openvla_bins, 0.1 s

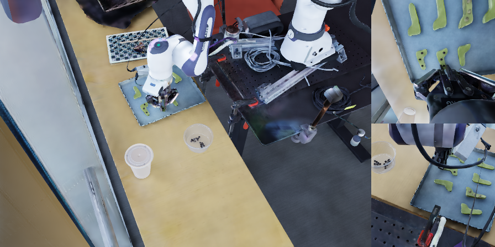R -94 -68 1539, 1 58 82, 95 -26 18, 15. Camera 1241, 0 -58 -82

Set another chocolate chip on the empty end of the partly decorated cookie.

128 126 126 128 128 128 58
